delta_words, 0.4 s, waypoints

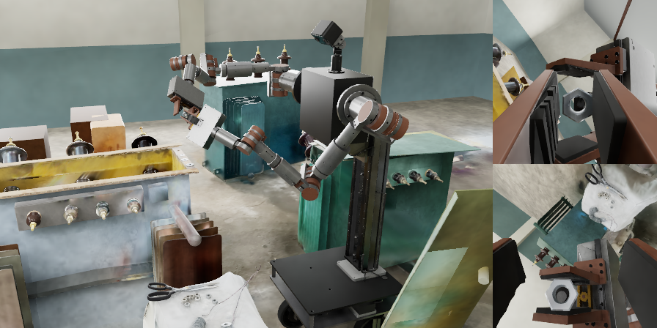R -245 445 1765, -6 63 -78, 71 57 41, 56. L -228 436 1732, -78 -29 55, 50 -83 26, 18. Camera 978, 0 34 94, 100 0 0

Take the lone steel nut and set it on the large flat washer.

R right 0 open 1 L down 4 away 3 tipaway 0 close 4
